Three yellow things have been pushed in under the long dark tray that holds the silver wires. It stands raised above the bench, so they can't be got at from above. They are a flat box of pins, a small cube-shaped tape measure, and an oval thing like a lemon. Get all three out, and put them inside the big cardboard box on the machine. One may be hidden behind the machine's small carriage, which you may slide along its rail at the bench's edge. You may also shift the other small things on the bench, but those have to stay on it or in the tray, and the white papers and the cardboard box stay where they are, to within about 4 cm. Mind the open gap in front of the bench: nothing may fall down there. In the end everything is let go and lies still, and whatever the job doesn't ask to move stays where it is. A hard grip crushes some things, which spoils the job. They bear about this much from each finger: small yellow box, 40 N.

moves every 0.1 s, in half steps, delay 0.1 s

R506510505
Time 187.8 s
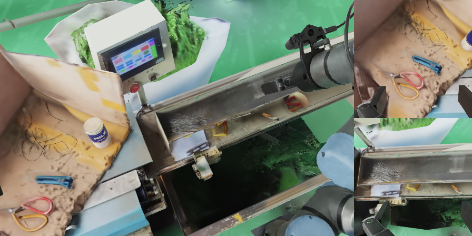C561 R564649358479588544592502539087 L387650283484588545593498537088

R514522511504500502500
R531544524507502503500
R541560531511502505500
R560582542513502504500
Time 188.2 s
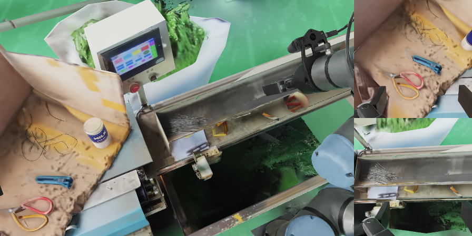C561 R567654361479586546592503538087 L387650283484588545593498537088

R567596550517502506500
R577608557519504507500
R577612557519504507500
R579614558517504506500
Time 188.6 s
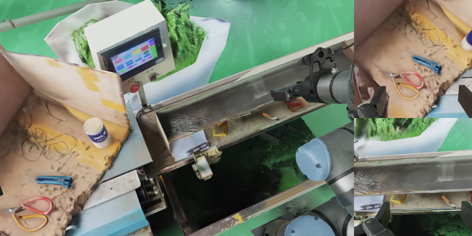C561 R580672370476579556593502537087 L387650283484588545593498537088

R579614558517504506500
R579614558519504507500
R579614558520502505500
R579614558520502505500
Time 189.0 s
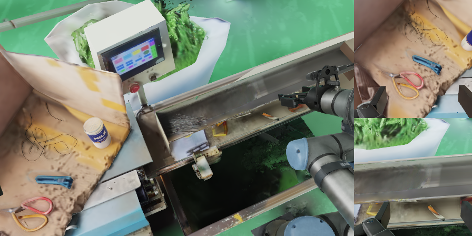C561 R594693381474571566594502535087 L387650283484588545593498537088

R579614558518504504500
R580616556517504506500
R580616556518504504500
R579614558520504505500
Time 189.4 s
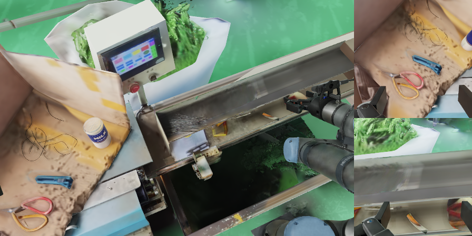C561 R609714392474562574594501533087 L387650283484588545593498537088

R576612559520504505500
R573608555518504504500
R571602552518504504500
R564592546516504503500
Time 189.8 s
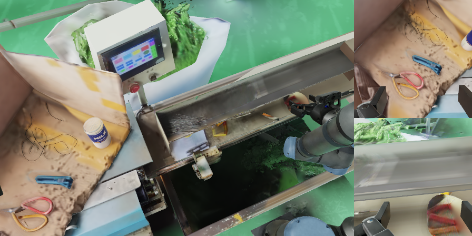C561 R623734402474551582595500530087 L387650283484588545593498537088

R560586542514504502500
R548570534513502502500
R540560528511502501500
R528542520508500502500
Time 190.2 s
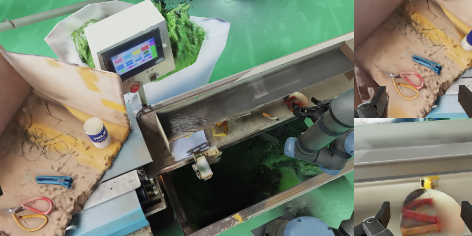C561 R633748410475543587596498528087 L387650283484588545593498537088

R522532515
R510516507
R503508504
hold
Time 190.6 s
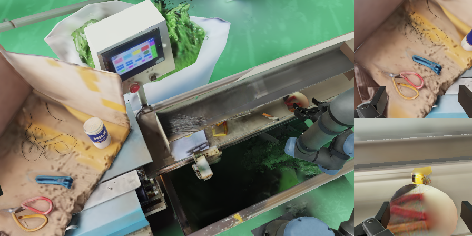C561 R636753412475540588596498528087 L387650283484588545593498537088

hold
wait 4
R498502514500500500479
R496504527500496500479
R492508549500492500481
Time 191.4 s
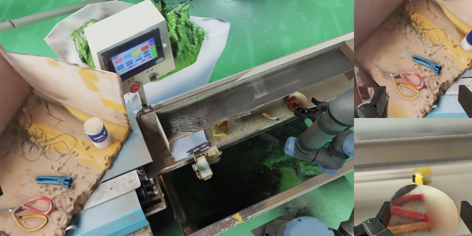C561 R636754414475540588596498528078 L387650283484588545593498537088

R489510559500490500500
R486514566500490500500
R485516564500490500500
R485520555500492500500
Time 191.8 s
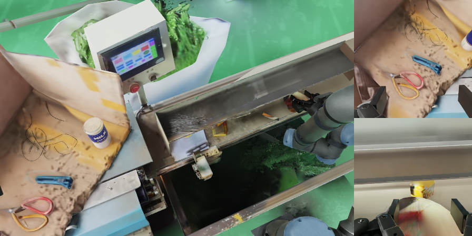C561 R634756425470540586594498534067 L387650283484588545593498537088

R486520549
R485518544
R485512544
R487510536
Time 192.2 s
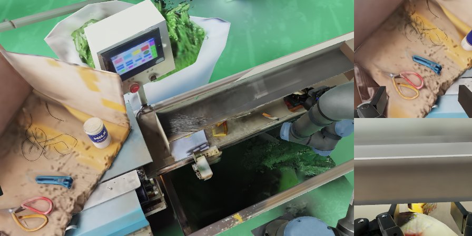C561 R631759434467540586593498536067 L387650283484588545593498537088

R488508530
R492504516500498500460
R497500507500498500460
R500500500500498500460
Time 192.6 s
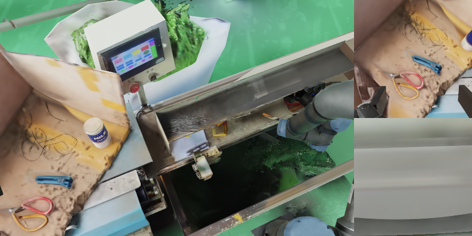C561 R629760439467540585593498537058 L387650283484588545593498537088

R503500499500500500460
R503500499500500500460
R501500498500500500460
R500500500500500500460
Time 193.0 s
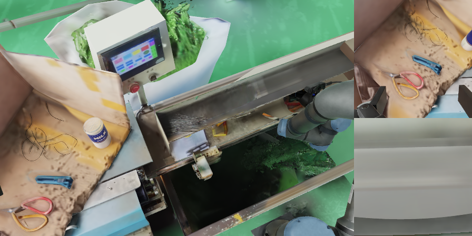C561 R630760439467540585593498537044 L387650283484588545593498537088

hold
R491496496502500501490
R480492490504500502490
R471490486
R467494486504500502490
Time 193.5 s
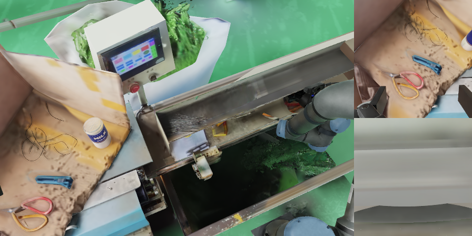C561 R627759437466539586593498537044 L387650283484588545593498537088

R468492484
R467490482506500501490
R471492477
R473488478505500503490
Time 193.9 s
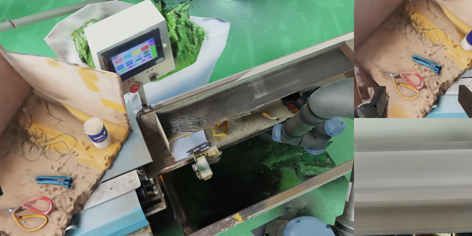C561 R622758434466537587593498537044 L387650283484588545593498537088

R475492473
R477488474
R479490470
R482488469
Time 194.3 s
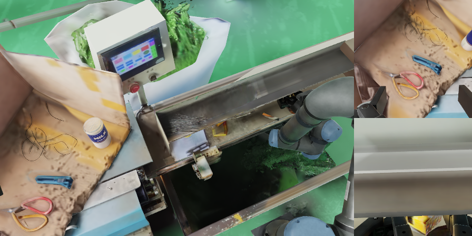C561 R617757429466535587593499537044 L387650283484588545593498537088

R482488467
R485488466501500498490
R487490463
R489490457499498497490
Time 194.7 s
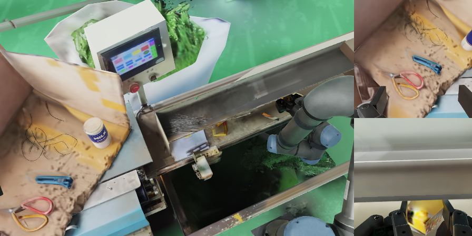C561 R614756423466535587593498537044 L387650283484588545593498537088

R485488448497496496490
R479482441497496496490
R469474430495498497490
R460466425492500498490
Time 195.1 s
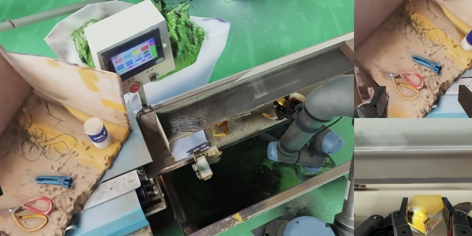C561 R611755412465538586592497539044 L387650283484588545593498537088

R451456426490500497490
R448450433490500497490
R443442439488500497490
R441436443488500497490
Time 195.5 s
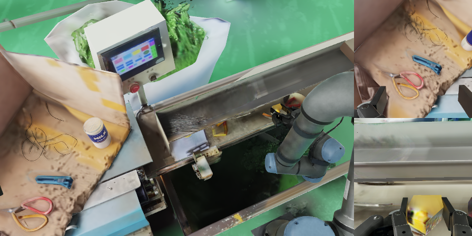C561 R602747399466544583592499539044 L387650283484588545593498537088

R437434447488500497490
R437434452488500497490
R430432460488498497490
R427432467491496496490
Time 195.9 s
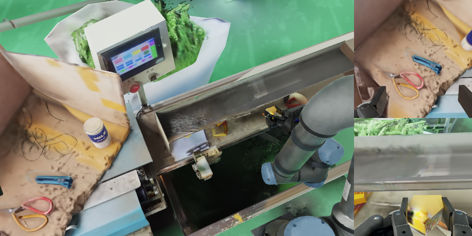C561 R591736389467552579592500539044 L387650283484588545593498537088

R421434475493494497490
R418438481491494496490
R406440484491492496490
R395442483491490496490
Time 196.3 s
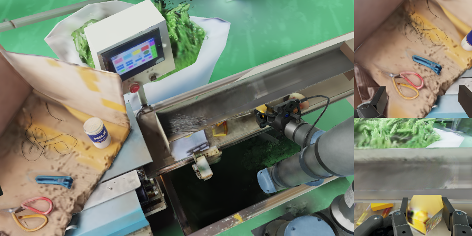C561 R576725385466558574590500543044 L387650283484588545593498537088

R373444472493486497490
R361442466491486496490
R348444456493484497490
R349444454495484497490
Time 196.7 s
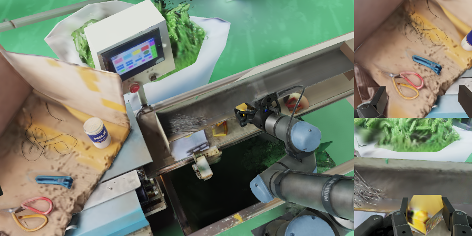C561 R553715379462564567587500550044 L387650283484588545593498537088

R348450447496484498490
R349450445496486498490
R350452443498488499490
R350452443497488501490
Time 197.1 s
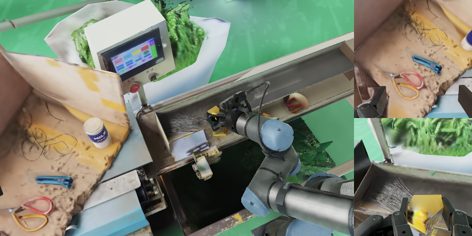C561 R525706369457566561581500558044 L387650283484588545593498537088

R350456443499488502490
R347458444501488503490
R349460445503488504490
R346460446503490504490
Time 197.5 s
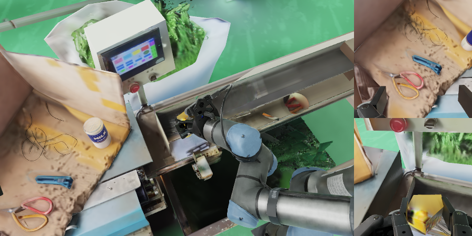C561 R497698359451566557576500564044 L387650283484588545593498537088

R348462447503490504490
R345464448503490504490
R346464451503490504490
R345464454504492506490
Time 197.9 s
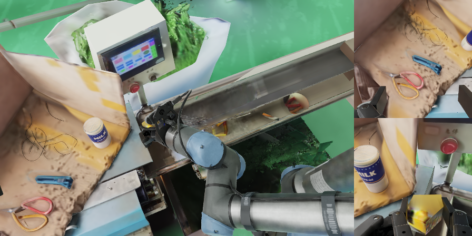C561 R468691349446564555572501570044 L387650283484588545593498537088

R341468466506492505490
R339472476506490505490
R334478489506488505490
R335484496505488504490
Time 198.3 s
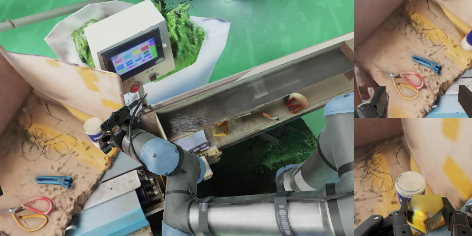C561 R439686344441560554568500574044 L387650283484588545593498537088

R335502505505488504490
R337514511505490503490
R343540518506490505490
R346554519505490504490
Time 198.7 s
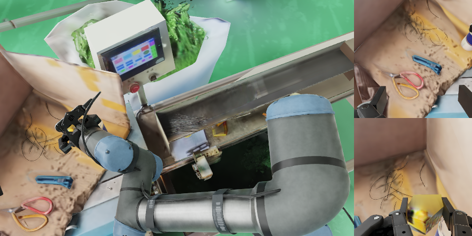C561 R408687344436557551562500578044 L387650283484588545593498537088

R355574521505492504490
R356578522505492504490
R367588523505494504490
R375590524503492504490
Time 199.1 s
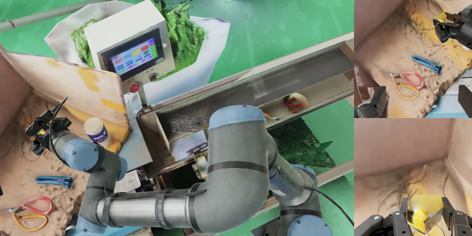C561 R381700348431554549558499582044 L387650283484588545593498537088

R400588519503494504490
R419586516
R448578511
R465572508502498501490
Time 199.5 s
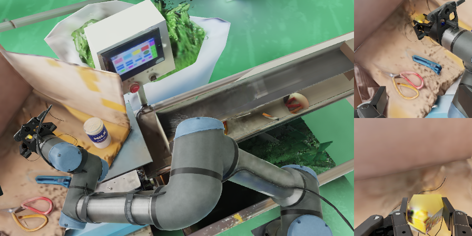C561 R363716352429552548555498584044 L387650283484588545593498537088

R488552503
R495540502
R499518502
R500510500
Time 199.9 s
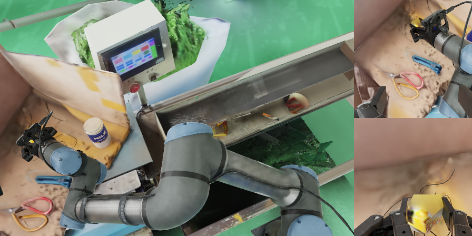C561 R360725352428551547554498584044 L387650283484588545593498537088

hold
hold
hold
hold
R500502500498500499540
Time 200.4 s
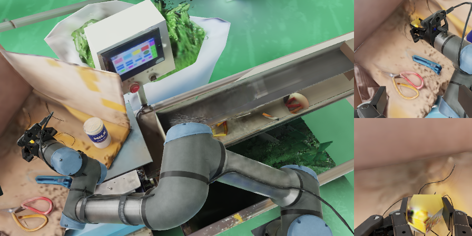C561 R360726352428551547554498584044 L387650283484588545593498537088

R500502500498500499540
R500502500500500500540
R499496502502500501535
R506484496500500500524
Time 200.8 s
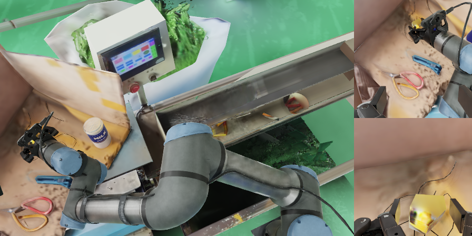C561 R360726352428551547554498584070 L387650283484588545593498537088

R513474491498500499512
R529442481
R541420475
R570398469502500496500
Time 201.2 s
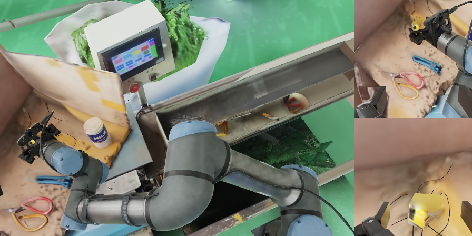C561 R364721350429552547554498584088 L387650283484588545593498537088

R592392471502500492500
R617394474502500487500
R626402478502500487500
R638416480500502487500
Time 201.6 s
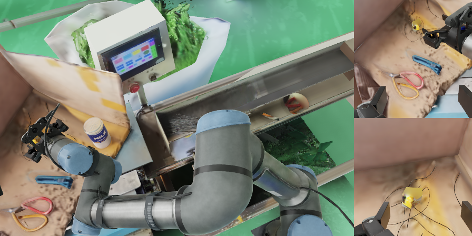C561 R382703345432556548554494584088 L387650283484588545593498537088

R640426481500502487500
R648450482496506489500
R652466484496508494500
R657492487493512497500
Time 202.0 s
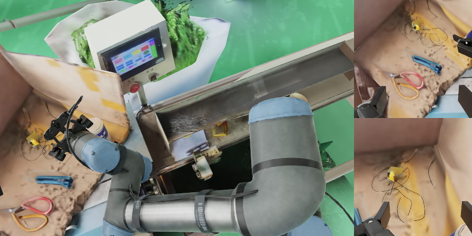C561 R408693342438562548555490583088 L387650283484588545593498537088

R656506489493512497500
R653528496490512497500
R650538501492512498500
R647548513491512500500
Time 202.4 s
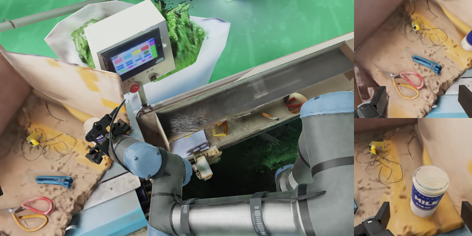C561 R437696340444566550561493579088 L387650283484588545593498537088

R646550519491514500500
R644554527491512500500
R644554529491512500500
R642556533490512502500
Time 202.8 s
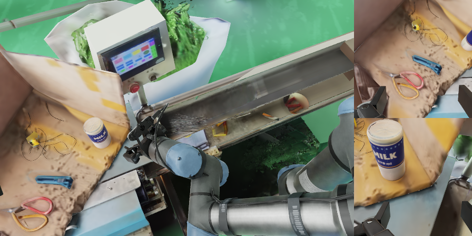C561 R464706344448569550567496574088 L387650283484588545593498537088

R639558534490514502500
R638560535492514503500
R638560535493512501500
R637560535493512501500
